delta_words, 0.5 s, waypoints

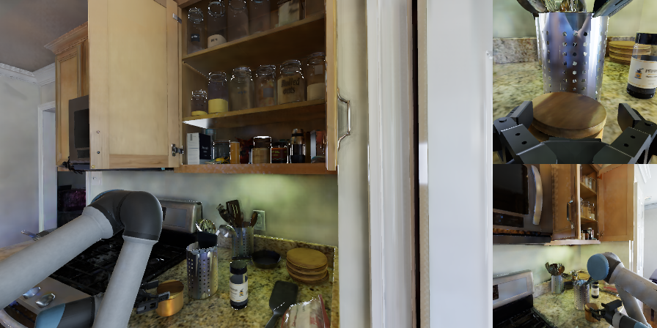R -298 432 685, 69 14 70, 71 0 -70, 85. Camera 518, 0 0 100, 100 1 0

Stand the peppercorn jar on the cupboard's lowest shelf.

R right 1 up 9 near 1 tipleft 1 open 1
